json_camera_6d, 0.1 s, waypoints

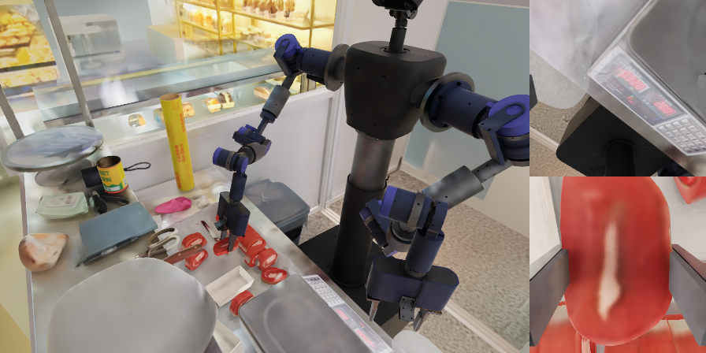R -137 239 1142, -21 90 38, -53 -44 73, 50. L 296 327 732, -2 83 55, -97 -15 18, 90. Camera 948, 0 -83 -56
{"right": {"position": [-0.137, 0.239, 1.142], "rotation": [-0.820, 0.053, -0.570, -0.533, -0.435, 0.726], "gripper": 0.050}, "left": {"position": [0.296, 0.327, 0.732], "rotation": [-0.231, 0.534, -0.813, -0.973, -0.146, 0.180], "gripper": 0.090}}

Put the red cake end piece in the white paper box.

{"right": {"position": [-0.128, 0.267, 1.122], "rotation": [-0.831, 0.059, -0.553, -0.520, -0.438, 0.734], "gripper": 0.049}, "left": {"position": [0.296, 0.327, 0.731], "rotation": [-0.233, 0.532, -0.814, -0.972, -0.147, 0.182], "gripper": 0.090}}
